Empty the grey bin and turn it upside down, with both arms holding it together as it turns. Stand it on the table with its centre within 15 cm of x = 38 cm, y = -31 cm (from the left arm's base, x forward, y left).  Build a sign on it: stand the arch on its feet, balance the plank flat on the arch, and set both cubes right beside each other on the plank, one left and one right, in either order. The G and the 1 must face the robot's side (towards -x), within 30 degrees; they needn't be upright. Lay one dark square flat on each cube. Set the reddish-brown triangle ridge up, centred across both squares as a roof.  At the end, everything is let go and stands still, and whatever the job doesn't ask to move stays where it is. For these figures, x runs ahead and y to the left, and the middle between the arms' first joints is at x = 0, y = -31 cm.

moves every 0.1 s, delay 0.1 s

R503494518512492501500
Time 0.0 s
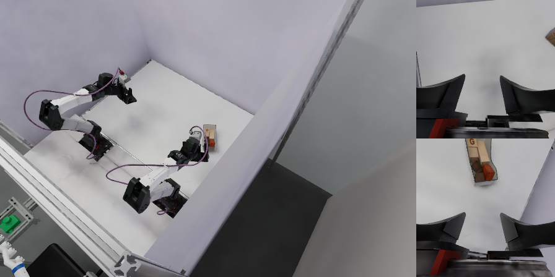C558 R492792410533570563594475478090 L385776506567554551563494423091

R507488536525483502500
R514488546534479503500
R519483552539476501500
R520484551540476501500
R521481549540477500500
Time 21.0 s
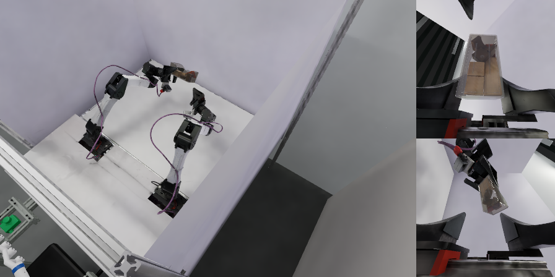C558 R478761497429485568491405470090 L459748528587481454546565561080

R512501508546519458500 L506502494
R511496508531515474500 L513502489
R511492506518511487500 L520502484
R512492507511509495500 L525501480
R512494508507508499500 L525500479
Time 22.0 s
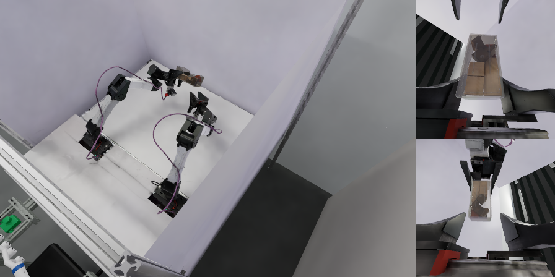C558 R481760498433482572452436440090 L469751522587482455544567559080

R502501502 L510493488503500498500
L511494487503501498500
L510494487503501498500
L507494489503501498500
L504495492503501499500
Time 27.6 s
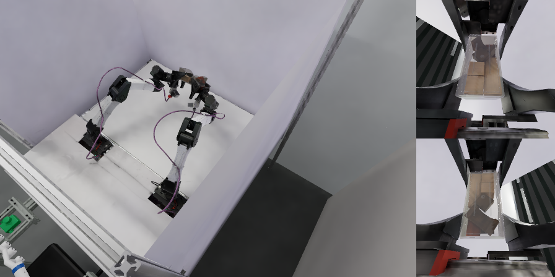C558 R482748514432484571454434441089 L473749517587482454546566560080

R500501500499499500489
R500501500499499500489
R500501500499500500489
R501502500499500501489
R501502500499500501494
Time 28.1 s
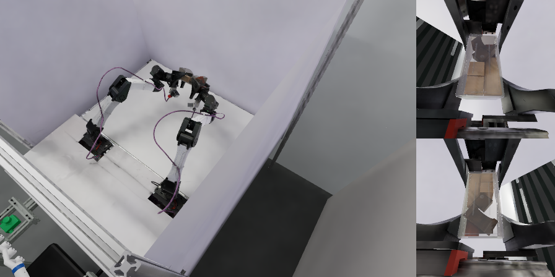C558 R482748514432483571454434440079 L473749518587482454545566560080

R501502500499500501494
R501502500499500501494
R501502500499500501504
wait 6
R502510489494500504500 L502509488496501503500
R504519477490501507500 L504518476492502506500
R504522470487502508500 L504521471489503508500
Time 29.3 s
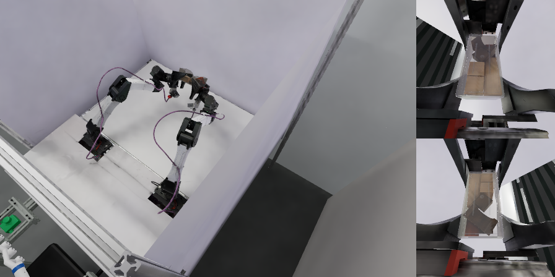C558 R482754512432485572457429445079 L473755516587484454542571556080

R506513465489502507500 L506513466490502506500
R507504464492503506500 L507505465491501503500
R508505463492503507500 L508506464491500503500
R506501474495502505500 L506502475494499501500
R507506477494501505500 L506508478493499502500
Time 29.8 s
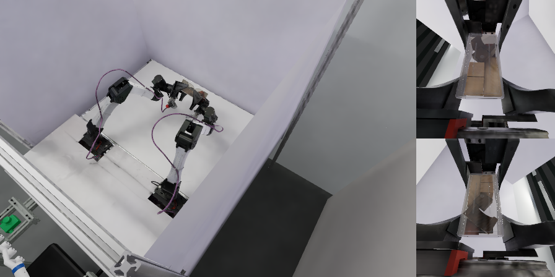C558 R484766499436491576465415460079 L475766504587488453534585541080

R508510478493501505500 L507511479493498502500
R509517473491501507500 L508519474491499504500
R508510478494500505500 L507513479493499502500
R509513481494500504500 L508516481494498502500
R509519482494500504500 L508521483494498501500
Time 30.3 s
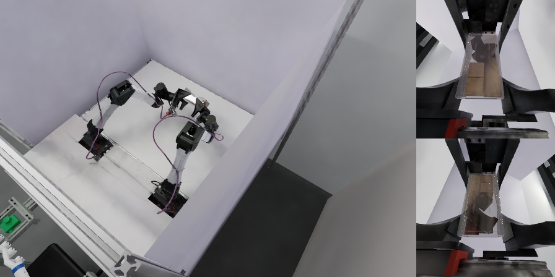C558 R487774492437494577472409470079 L478775496589490455526591531080

R510529480491500505500 L508532480492499503500
R509526483493500504500 L508529483493499502500
R509532482491500505500 L508535483492499503500
R509536481490500506500 L507540482490500504500
R509541479489500507500 L507545480489500505500
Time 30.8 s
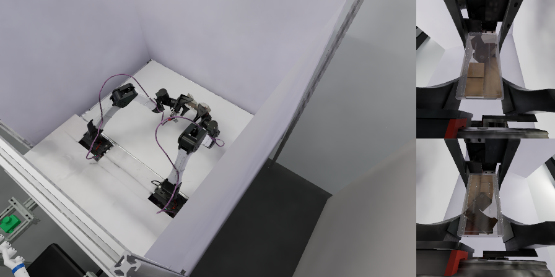C558 R489783485438497578478405479079 L481783490590491457521595522080

R510541476487500509500 L508545477488500507500
R509538474487500510500 L507541475488500508500
R508531471487500510500 L506534472488500508500
R507527469487500511500 L505531470487500509500
R505523468487501512500 L503527470487501510500
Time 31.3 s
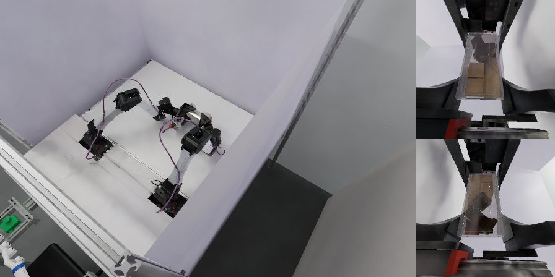C558 R492796475439501579489401493079 L483796480590495458509599508080

R504518468486501512500 L502521470487501510500
R502510472487502512500 L500514474487502510500
R501502475488502511500 L499506478488502509500
R499497477489503511500 L497500480489503509500
R498493478489503511500 L496496480489503509500
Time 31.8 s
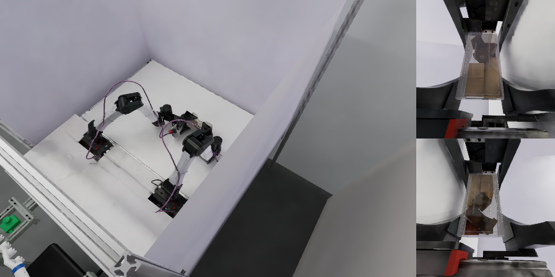C558 R492804464441506580505401511079 L483804469589501455494599491080

R495492472490505511500 L493496475490505509500
R491495467489507512500 L490497471490506510500
R487497462490508512500 L486500466490508510500
R485497461491509512500 L484500465490509510500
R484496464491508512500 L483499466491509509500
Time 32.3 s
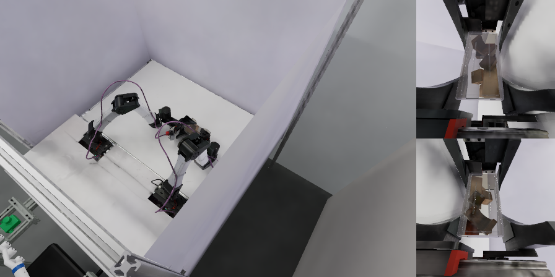C558 R487805451447509585520405523079 L479804457585507448479595479080

R485495467492507512500 L483498469491508509500
R486494472492505512500 L484497473491507510500
R486496475491505513500 L485498475490506511500
R486498477491504515500 L484500478490505512500
R485500477490504516500 L483503478489505514500
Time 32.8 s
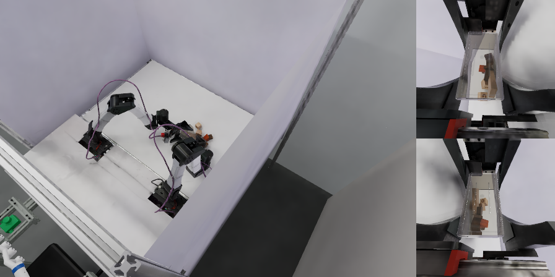C558 R481804440453512588533411530079 L473804446580511441466589471080

R485502478489503517500 L483504480488504515500
R486501479489503517500 L484503481488504515500
R487501482489502518500 L485503483488503515500
R487502484488501518500 L485504484487502516500
R486501486487500519500 L483503487486501517500
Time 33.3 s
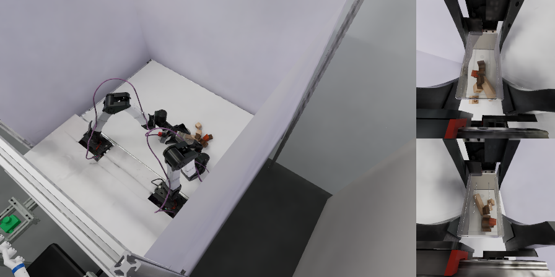C558 R476804433454514588548421538079 L468803440575516436452579463080

R484498487486500519500 L482500489486500518500
R481495490485499520500 L479496492485499519500
R479494492483498522500 L476496493484498521500
R475493500481496523500 L471495500482496523500
R474491507480494524500 L468493506481494524500
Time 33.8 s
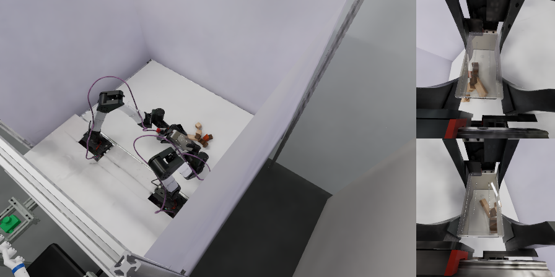C558 R469801430449516584560437549079 L462799437574520435440564451080

R470491514479492523500 L463493513480491523500
R467492518478490522500 L459493517480490522500
R475496513482493516500 L468497512484492517500
R475500515482494515500 L468501514483493516500
R472506516480494516500 L466506516482493517500
